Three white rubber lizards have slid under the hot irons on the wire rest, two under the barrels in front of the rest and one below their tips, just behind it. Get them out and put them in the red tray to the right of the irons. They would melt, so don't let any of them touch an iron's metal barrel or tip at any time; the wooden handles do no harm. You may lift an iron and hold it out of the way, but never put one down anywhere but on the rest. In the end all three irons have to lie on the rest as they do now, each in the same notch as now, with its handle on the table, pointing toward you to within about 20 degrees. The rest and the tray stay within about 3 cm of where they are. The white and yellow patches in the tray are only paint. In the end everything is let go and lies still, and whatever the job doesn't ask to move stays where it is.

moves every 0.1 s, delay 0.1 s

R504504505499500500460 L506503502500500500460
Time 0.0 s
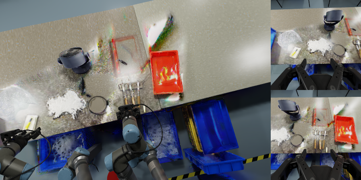C579 R486732264490589545597499523088 L333732228489588546597500524088

R508508510499500500460 L512507505499500500460
R520519523496500499460 L530516512498500500460
R527527532495500499460 L542523517497500499470
R536534541492500498474 L558532523495500499486
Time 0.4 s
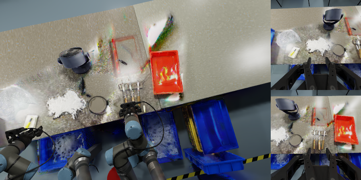C579 R489735267490589544597499523058 L337734229489589545597500524057

R537535543491500498485 L563535525494500499495
R539536544489500498500 L568538527493501499500
R538537544488500498500 L568538527493501498500
R538536544488500498500 L568538527492500498500
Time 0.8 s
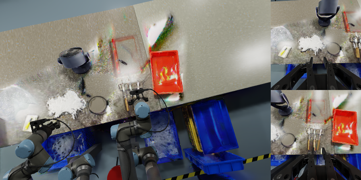C579 R504749284493595532597499523032 L362748240491592538597500523043

R538536544488500498500 L568537527492500498500
R538537544488500498500 L568537527491500498500
R538537544488500498500 L568536527491501498500
R538537544488500497500 L568537527491500498500
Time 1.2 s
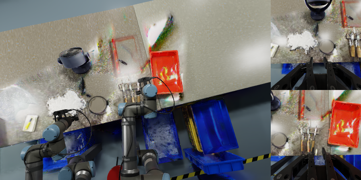C579 R517763300496598517597500523032 L387762250494596528597500523043

R539537544489500497500 L568536527492501498500
R537536542491500498500 L568537528492500498500
R536534540492500499500 L568536528491501499500
R526525529495500499500 L568537528491500499500
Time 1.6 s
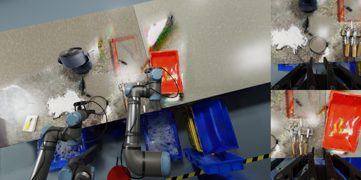C579 R529774314499600505597500523032 L408773259496598519598500522043

R518517520497500499500 L568536527492501499500
R508508508 L569538527493500498500
R504503505 L569537527493500498500
L568539527493500498500
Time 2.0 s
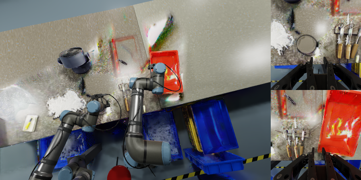C579 R536781323500600500597500523032 L436788270498600507598500521043

L567539525494500499500
L565542522496500499500
L563544520
L555545516
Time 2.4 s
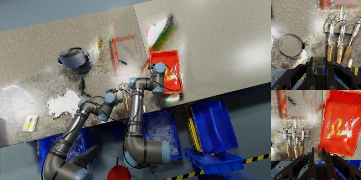C579 R536781323500600500597500523032 L460803280500600501598500522043

L549542513
L534532508
L524521505
L510509503
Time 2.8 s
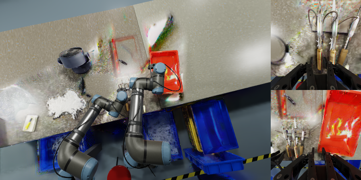C579 R536781323500600500597500523032 L475816284500600501598500522043

L505504501
hold
hold
L500509501
L500516501
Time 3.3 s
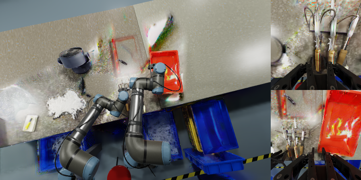C579 R536782323500600500597500523032 L477818284500600501598500522043

L500527501499500500500
L499531500
L499530500
L499524500
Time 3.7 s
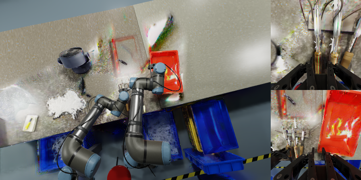C579 R536782323500600500597500523032 L477827285500600500598500522043

L500514500500500500460
L500507500500500500460
L500502500500500500460
L500501500500500500472
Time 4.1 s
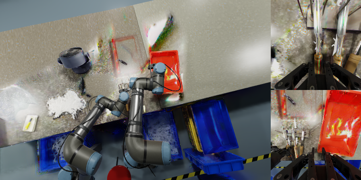C579 R536782323500600500597500523032 L477831285500600500598500522029

L500501500500500500472
L500501500500500500472
L500494500
L500487500
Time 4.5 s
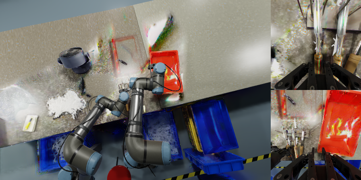C579 R536782323500600500597500523032 L477831285500600500598500522029

L501471496
L502459494
L501451486
L498450482
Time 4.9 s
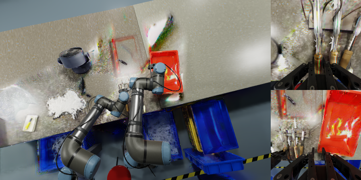C579 R536782323500600500597500523032 L477822283500600500598500522029

R495502497 L482461480
R489505495 L467475482
R473511488 L445489484
R461514483500499500500 L435494485
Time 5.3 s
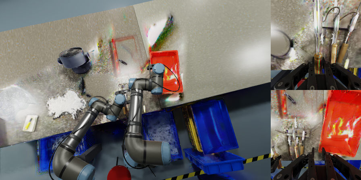C579 R534783322500600500597500523032 L470810276500600500598500521029

R447520476500498500500 L426498485
R442522474500497500500 L426498485
R438524472 L427497485
R438524472500497500500 L426497485
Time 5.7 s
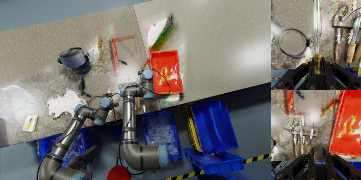C579 R515791313500600499597500525032 L444809270500600500598500522029

R437525472 L432498486
R438525473501497500500 L437499487
R440531476 L457499491
R443537480500498501500 L470498494
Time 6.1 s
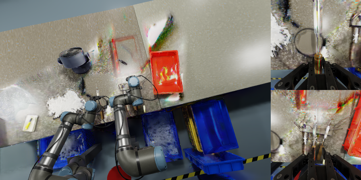C579 R493800303501600500596500528032 L421809264500600500598500522029

R453542487 L488498498
R462544492 L494498499
R477535497
R485524498
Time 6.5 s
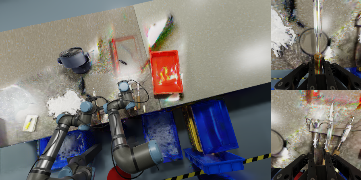C579 R477815298500600499596500529032 L416809263500600500598500522029

R494510499
R497505499
hold
hold
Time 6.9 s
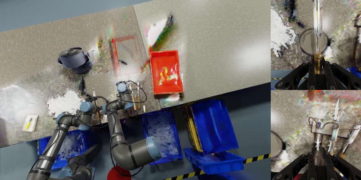C579 R474819298500600499596500529032 L416809263500600500598500522029

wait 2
R501505500
R501510500501499500500
R501521500501498500500
R501527500500497499500
R501528500
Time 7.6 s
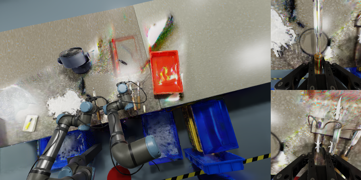C579 R474822298500600500595500530032 L416809263500600500598500522029

R501524500
R500517500
R500512500
R500505500501500500468
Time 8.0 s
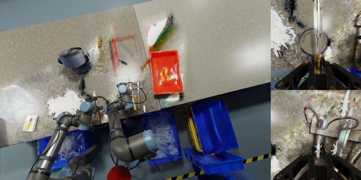C579 R475832298500600500595500532032 L416809263500600500598500522029

R501503500500500500468
R501501500500500500468
R500500501500500500483
R500500500500500500489
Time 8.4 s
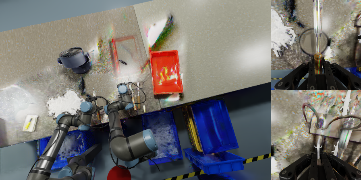C579 R475833298500600500595500532011 L416809263500600500598500522029

R500500500500500500489
R500500500500500500489
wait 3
R500493499
R500486499
R503470491
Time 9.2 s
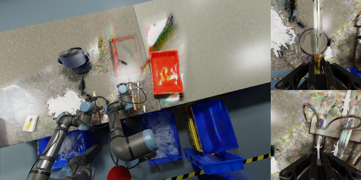C579 R475832298500600500595500532011 L416809263500600500598500522029

R506460483
R515451471
R521450467
R537458474 L507500502
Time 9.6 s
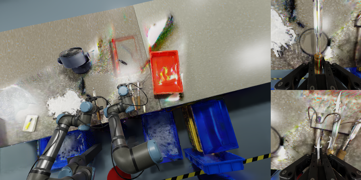C579 R478818291500600500595500532011 L416809263500600500598500522029

R548468485 L514500503
R563480497 L534501508
R568484504500501500490 L548502510
R572488512 L565502514
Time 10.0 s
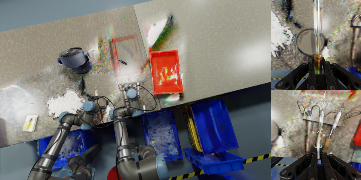C579 R496807286500600500595500532011 L423808265500600501598500521029

R570490517 L570502514
R568493525 L574502515
R566494530 L574503515
R564496536 L574503515
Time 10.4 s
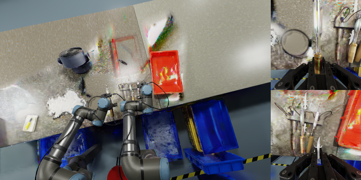C579 R521804293500600500595500531011 L448808271500600501598500521029

R562496538 L574503515
R561496540 L562507515
R561496540500501500490 L550512515
R561498540 L527527517
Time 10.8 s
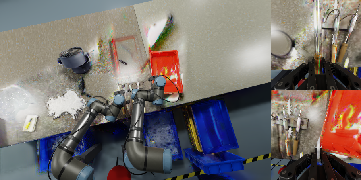C579 R543802308500600500595500531011 L473809277500600501598500521029

R560500539 L514537520
R551513534 L501542517
R541524529 L499539514
R525546520 L498532506
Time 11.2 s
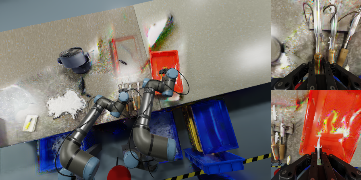C579 R563804322500600500595500530011 L478821284500600501598500521029

R516558516 L498529502
R507559509 L499521499
R505551507 L499517500
R503534503 L499510500
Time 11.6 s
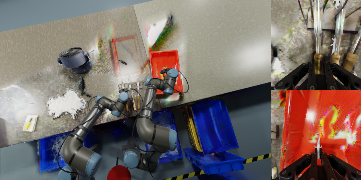C579 R568822327500600500595500530011 L478830285500600501598500521029

R502526501 L499506499
R501512499 L499503499
R500507499 L499503499
L499502499
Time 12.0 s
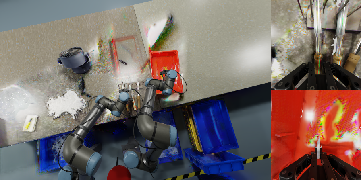C579 R569830328500600500595500530011 L477831285500600501598500521029

L499502499
L499502500
hold
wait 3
R500500500500500500521 L500500500500500500514
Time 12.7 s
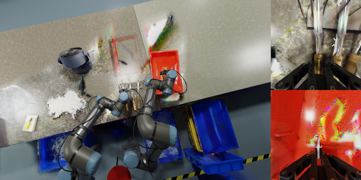C579 R569831328500600500595500530011 L477831285500600500598500521029

R500499500500500500521 L500500500500500500514
R500499500500500500521 L500499500500500500514
R500499500500500500513 L500499500500500500508
R500492500 L500493500
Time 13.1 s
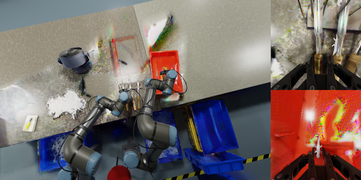C579 R569831328500600500595500530031 L477831285500600500598500522043

R500485500 L501487500
R500465500500501500500 L502471500
R500450501 L503460501
R499433501501503500500 L512463500
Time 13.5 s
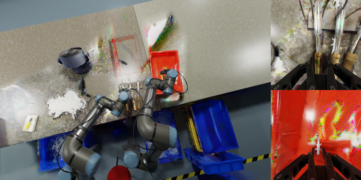C579 R569824328500600499596500530032 L477826285500600500598500522043

R498428500501503500500 L522473500500499500500
R492424496501504500500 L536489500
R485425494501504500500 L543499500
R478434490501503500500 L537504500
